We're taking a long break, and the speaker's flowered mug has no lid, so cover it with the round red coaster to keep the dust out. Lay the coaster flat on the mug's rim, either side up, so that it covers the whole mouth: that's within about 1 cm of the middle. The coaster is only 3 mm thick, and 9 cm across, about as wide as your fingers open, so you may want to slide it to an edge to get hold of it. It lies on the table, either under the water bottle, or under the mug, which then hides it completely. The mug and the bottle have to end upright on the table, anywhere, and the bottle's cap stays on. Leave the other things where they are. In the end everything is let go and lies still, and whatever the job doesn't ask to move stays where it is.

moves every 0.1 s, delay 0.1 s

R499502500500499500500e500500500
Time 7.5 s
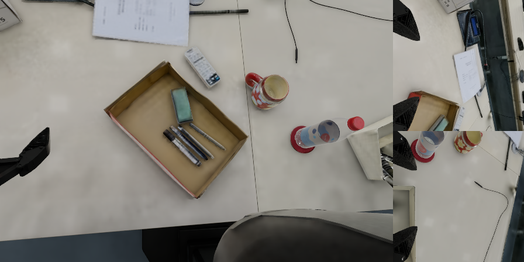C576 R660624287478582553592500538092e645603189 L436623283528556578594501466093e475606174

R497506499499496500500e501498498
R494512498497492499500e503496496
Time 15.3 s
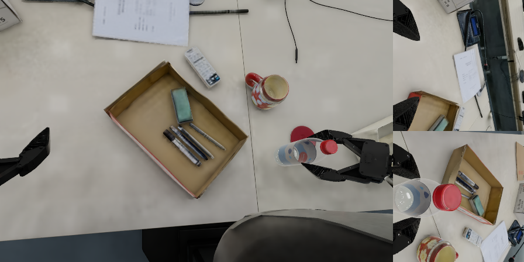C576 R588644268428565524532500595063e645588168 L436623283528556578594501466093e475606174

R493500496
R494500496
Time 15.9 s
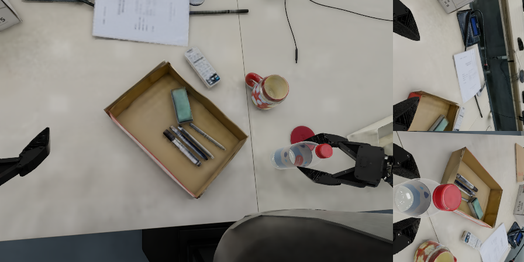C576 R585645266428565524532500595063e645587167 L436623283528556578594501466093e475606174

R496502498
R496502498
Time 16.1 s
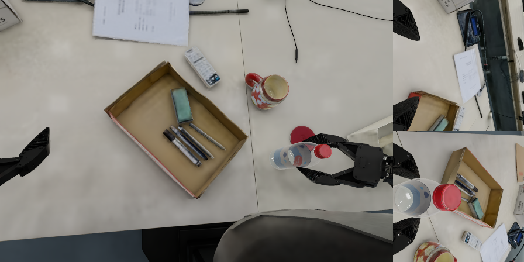C576 R585645266428565524532500595063e644587167 L436623283528556578594501466093e475606174

R497502498
R497502498
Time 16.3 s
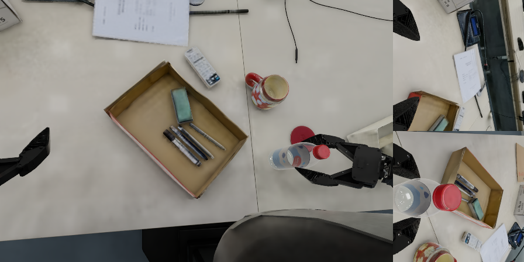C576 R584646266427565524532500595063e644587167 L436623283528556578594501466093e475606174

R497502498
R497501498
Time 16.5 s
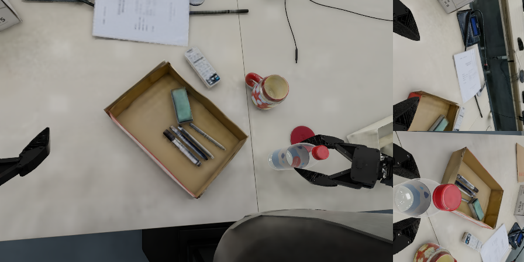C576 R584646265427565524532500595063e644587166 L436623283528556578594501466093e475606174

R497501499
R497502499
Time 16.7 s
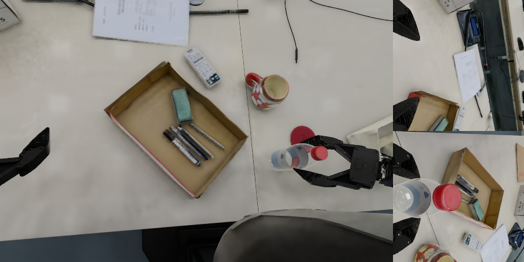C576 R584646265427565524532501595063e644587166 L436623283528556578594501466093e475606174

R497502498
R498501499
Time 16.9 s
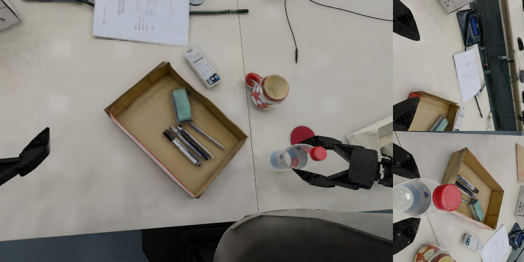C576 R583647265428565524532500595063e644587166 L436623283528556578594501466093e475606174

R498501499
R498502499
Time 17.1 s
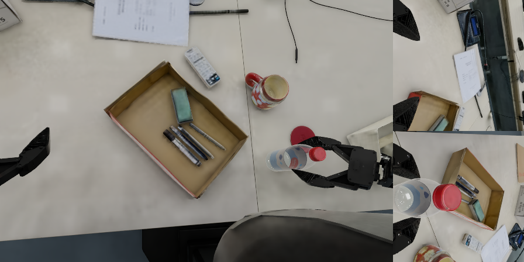C576 R583647265427565524532501595063e644587166 L436623283528556578594501466093e475606174

R498501499
hold
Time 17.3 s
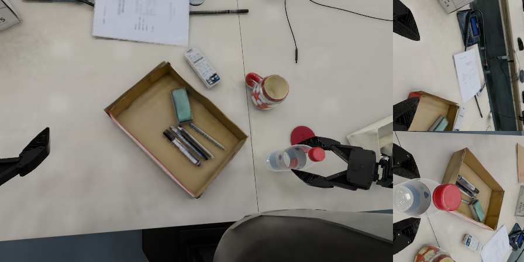C576 R583647265427565524532500595063e644587166 L436623283528556578594501466093e475606174

hold
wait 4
R500500500501500500530
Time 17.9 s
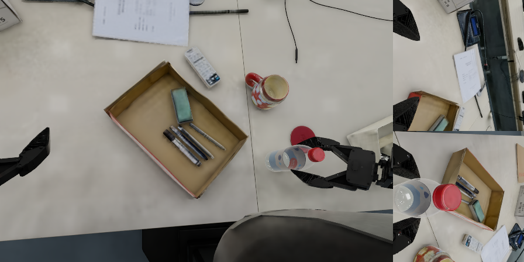C576 R583647265427564524532501595063e644587166 L436623283528556578594501466093e475606174

R500500500501500500530
R500501500500501500525
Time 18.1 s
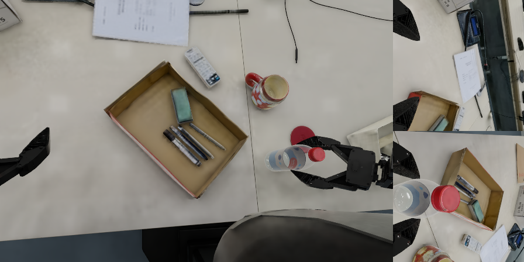C576 R582647265427564524531500595081e643587166 L436623283528556578594501466093e475606174

R501501500500501500511
hold
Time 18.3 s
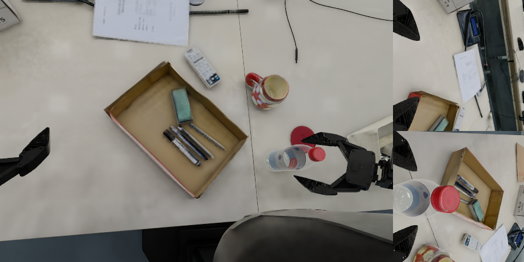C576 R583647265427564525532500595093e643587165 L436623283528556578594501466093e475606174

hold
hold
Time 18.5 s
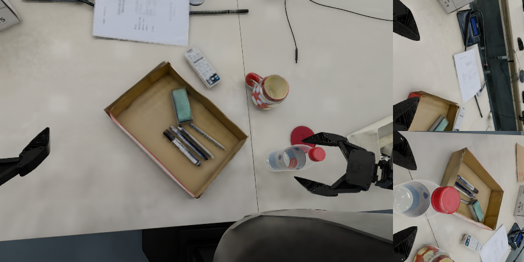C576 R583647265427564525532500595093e643587165 L436623283528556578594501466093e475606174

hold
R504497499
R509493498
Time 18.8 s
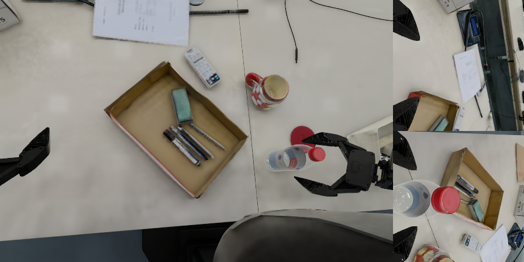C576 R583647264427564525532500595092e643586165 L436623283528556578594501466093e475606174

R512491497
R512491496
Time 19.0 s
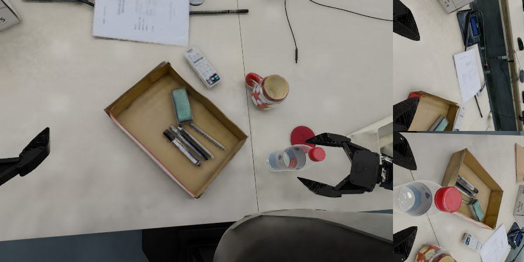C576 R585645264427564525532500595092e643585164 L436623283528556578594501466093e475606174

R509494497
R509494497
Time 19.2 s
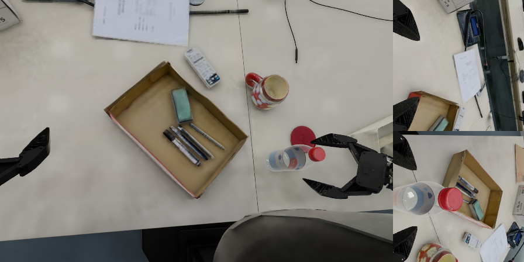C576 R587644263427564525532500595092e643584163 L436623283528556578594501466093e475606174

R510492497
R512491497
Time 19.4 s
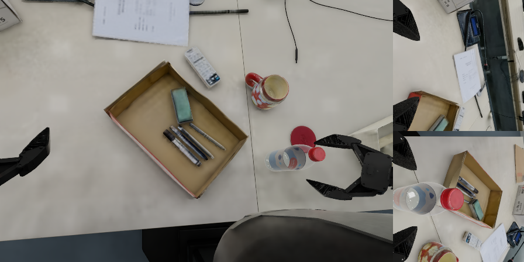C576 R589643262427564525532500595092e643583162 L436623283528556578594501466093e475606174

R512491497
R509494497
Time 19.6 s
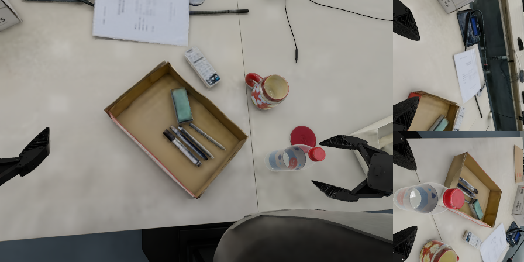C576 R591641262427564525532500595092e643581161 L436623283528556578594501466093e475606174

R504497499
hold
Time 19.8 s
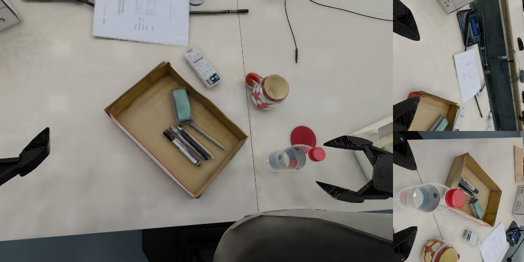C576 R593640261427564525532500595092e643581161 L436623283528556578594501466093e475606174

hold
hold
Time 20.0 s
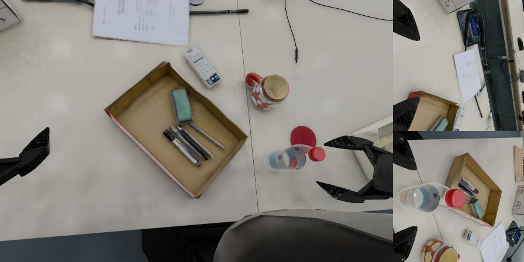C576 R592640261427564525532500595092e643581161 L436623283528556578594501466093e475606174

hold
R504508505499501499500e502505505
R515531517497505496500e504517515
R527557531496508492500e505530528
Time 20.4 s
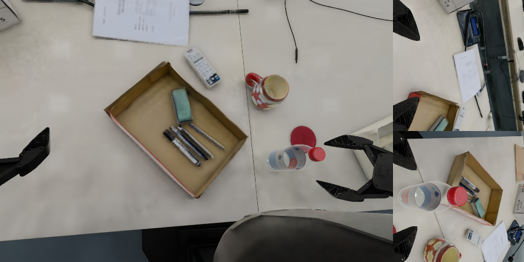C576 R596645264430566526536501593092e643584164 L436623283528556578594501466093e475606174

R534573539495509489500e505537538
R535575541495509488500e506536543
